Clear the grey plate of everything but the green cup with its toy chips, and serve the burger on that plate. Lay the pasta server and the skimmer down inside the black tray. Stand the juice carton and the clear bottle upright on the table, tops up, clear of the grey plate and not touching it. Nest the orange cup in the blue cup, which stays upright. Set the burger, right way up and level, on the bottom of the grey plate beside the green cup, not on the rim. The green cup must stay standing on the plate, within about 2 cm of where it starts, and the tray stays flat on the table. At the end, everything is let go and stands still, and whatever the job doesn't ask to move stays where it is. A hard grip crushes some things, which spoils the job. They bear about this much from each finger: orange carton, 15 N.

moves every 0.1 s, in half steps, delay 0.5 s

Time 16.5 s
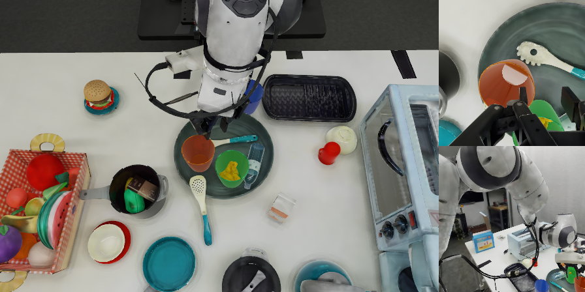C563 R498668338486599494586515549042e512529434

R492512481
R492510481
R492508481
R492508481
R494510485497502499460
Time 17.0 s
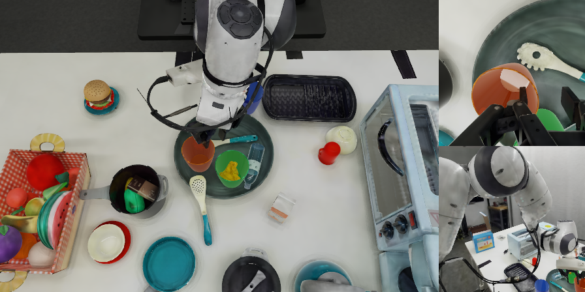C563 R498673337486599494586515549042e512533430

R498510490497500499460
R503506493499500498461
R506502498500500500471
R504498499500500500481
R504496502500500500491
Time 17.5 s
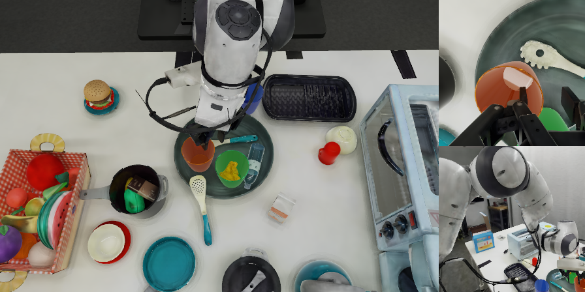C563 R497673335486599493586516549039e512534430

R502496503
R499496503
R499496503
R499496503
R499496503
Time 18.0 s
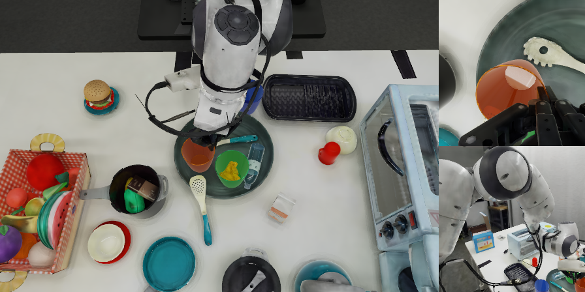C563 R497675334486599492586516549003e512535429

R499496503
R499496503
R499496503
R499496503
R499496503
R499496503
R499498503
R499498506
R499500506
R499500506
R499488503
R499474503
R500452500
R501434497
R510420508502504499497
R521414520502508499497
R550414555502520499497
R575418587501530497497
